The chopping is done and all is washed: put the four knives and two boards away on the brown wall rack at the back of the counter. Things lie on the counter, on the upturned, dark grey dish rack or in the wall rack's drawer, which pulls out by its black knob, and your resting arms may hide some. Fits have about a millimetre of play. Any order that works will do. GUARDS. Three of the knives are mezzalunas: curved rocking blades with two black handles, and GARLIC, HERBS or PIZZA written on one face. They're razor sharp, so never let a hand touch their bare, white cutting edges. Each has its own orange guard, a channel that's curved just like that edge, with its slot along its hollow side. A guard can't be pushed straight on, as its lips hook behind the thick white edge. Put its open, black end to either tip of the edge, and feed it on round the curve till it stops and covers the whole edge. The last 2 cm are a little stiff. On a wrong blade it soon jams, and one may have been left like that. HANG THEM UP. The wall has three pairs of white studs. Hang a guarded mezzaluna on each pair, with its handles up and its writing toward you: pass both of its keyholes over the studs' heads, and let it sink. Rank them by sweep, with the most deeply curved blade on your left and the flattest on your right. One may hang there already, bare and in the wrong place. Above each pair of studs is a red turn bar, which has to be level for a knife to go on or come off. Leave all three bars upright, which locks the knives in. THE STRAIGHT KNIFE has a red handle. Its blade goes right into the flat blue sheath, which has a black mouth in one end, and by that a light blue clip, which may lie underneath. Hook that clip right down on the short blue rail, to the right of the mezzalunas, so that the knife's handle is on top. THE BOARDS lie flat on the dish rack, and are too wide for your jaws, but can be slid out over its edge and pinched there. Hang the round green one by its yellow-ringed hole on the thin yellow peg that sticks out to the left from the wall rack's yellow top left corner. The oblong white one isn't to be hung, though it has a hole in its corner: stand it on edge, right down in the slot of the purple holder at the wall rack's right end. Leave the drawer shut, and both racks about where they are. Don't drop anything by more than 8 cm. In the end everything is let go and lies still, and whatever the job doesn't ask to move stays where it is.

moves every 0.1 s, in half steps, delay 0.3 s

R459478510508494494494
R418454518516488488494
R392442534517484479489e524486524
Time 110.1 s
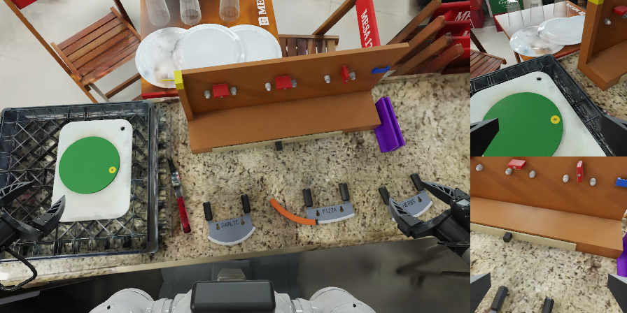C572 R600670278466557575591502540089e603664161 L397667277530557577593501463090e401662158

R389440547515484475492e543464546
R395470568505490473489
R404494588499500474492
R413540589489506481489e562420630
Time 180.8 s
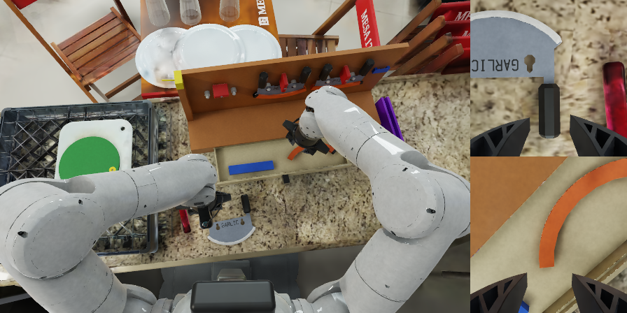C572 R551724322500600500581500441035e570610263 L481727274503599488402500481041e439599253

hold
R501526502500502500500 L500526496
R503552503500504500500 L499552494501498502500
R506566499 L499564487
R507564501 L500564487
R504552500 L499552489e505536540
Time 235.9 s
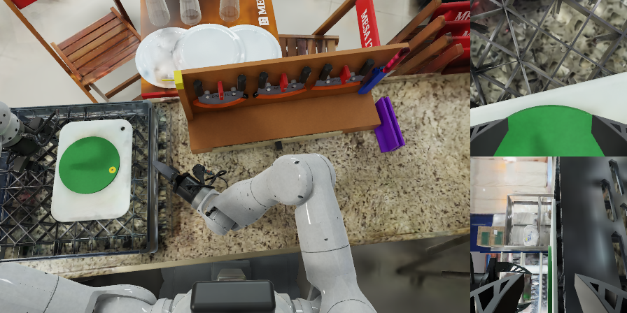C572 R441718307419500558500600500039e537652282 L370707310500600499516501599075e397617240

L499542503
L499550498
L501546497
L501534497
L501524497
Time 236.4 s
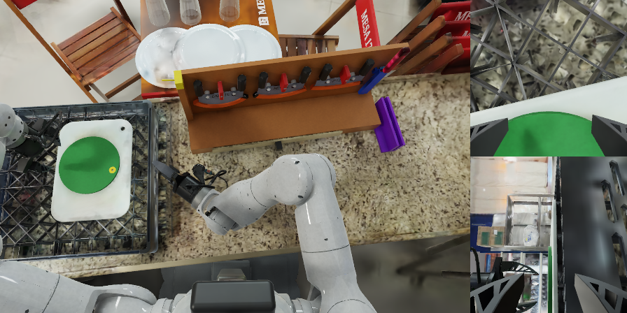C572 R441717307419500558500600500039e537652282 L369712310500600500516500599075e396619241

L499514498
L501510497
L502506499
L500504500
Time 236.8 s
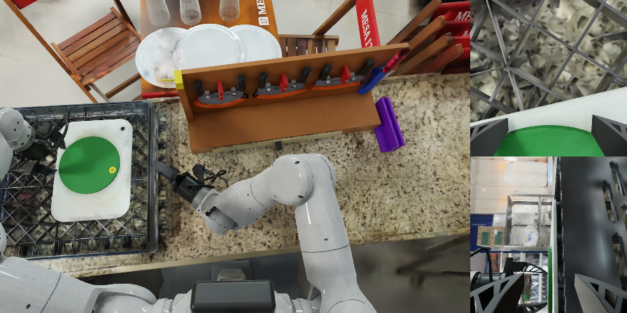C572 R441717307419500558500600501039e537652282 L369718310500600500516501599075e396621243

hold
L499504498
L499504498
L499504498
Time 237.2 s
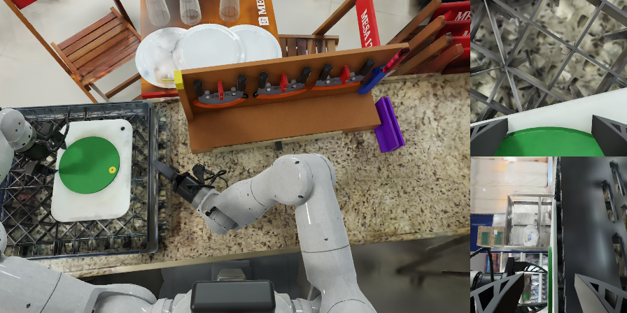C572 R441717307419500558500600501039e537652282 L370718310500600500516500599075e396621243

L499504498
L501504497
L501504497
L501504497
L501502497
L501502497
L501504497
L501500497
L499494498
L514496491500494500500
L527498487500490500500
Re515508504 L542496481502480499500
Re515510504 L547496474501470497500
L553496471501468497500
L554496473500468500500
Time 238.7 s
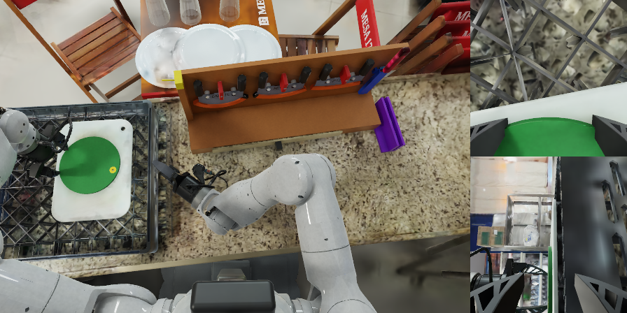C572 R440717307419500558500600501039e537652282 L373718308499600500509500600075e396619240

L558496478499468498500
L559496480501468497500
L558496482502468499500
L559496484499470498500
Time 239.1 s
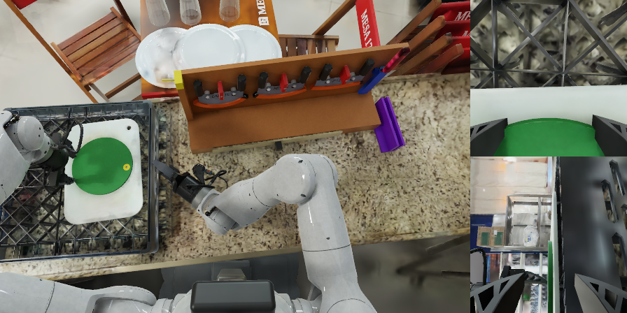C572 R441718307419500558500600500039e538653282 L383718303499600499483500599076e397614235

L560496488499470498500
L562496491502470499500e515480495
Re510506502 L563496493502470499500e516482497
Re512506501 L559496495499470498500
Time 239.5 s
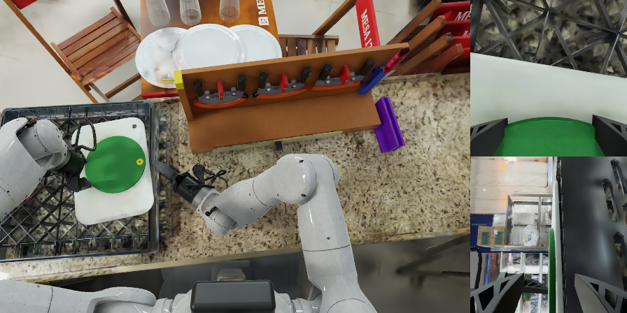C572 R441717307419500558500600501039e538654282 L394718299499600499459500591076e398611232

L559496499501470497500
L559496504502470499500
L554496504502476499500
L548498504501482497500e528480518
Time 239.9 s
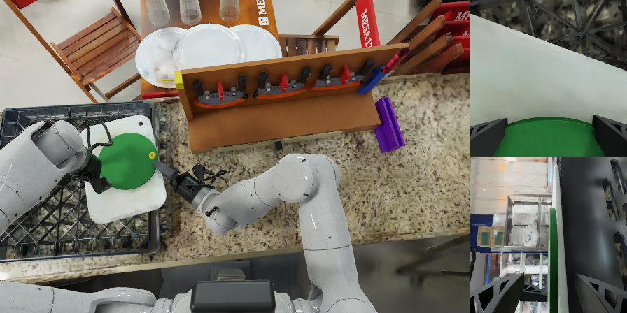C572 R441717307419500558500600500039e539654283 L405718297500600499438500578076e401608232

R500500500500500500492 L539500504499484498500e540472521
R500500500500500500492 L523498503498488501500
R500500500500500500495 L514498502
L508498503e513490505
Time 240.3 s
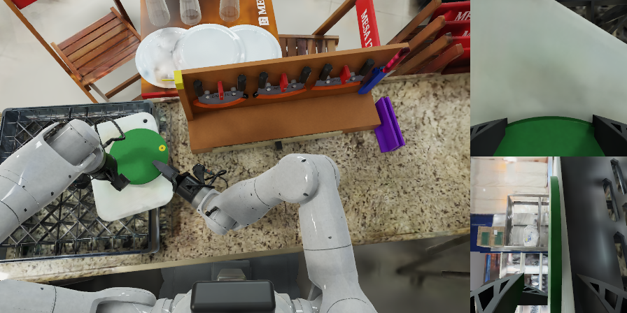C572 R441717307419500558500600501038e540654283 L415718298500600500425500566076e402607233

L505498502e512490503
L504498500
L504498500
L505498502
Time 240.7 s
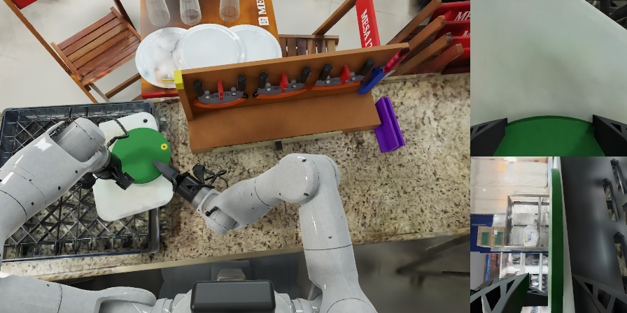C572 R441717307419500558500600501032e540654283 L417718298500600500422500563076e406605235

L505498502
L503498501
hold
hold
hold
